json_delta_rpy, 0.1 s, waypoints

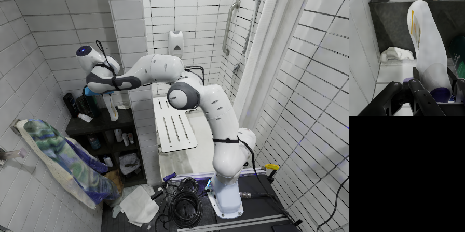R 501 616 345, 40 3 -92, -8 100 0, 39. Camera -394 308 906, 75 -9 -65, -12 -99 0

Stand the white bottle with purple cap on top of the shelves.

{"arm": {"position": {"x": 8.0, "y": 0.7, "z": -4.3}, "rotation": {"roll": -0.1, "pitch": 0.0, "yaw": -0.5}, "grip": 0.00}}
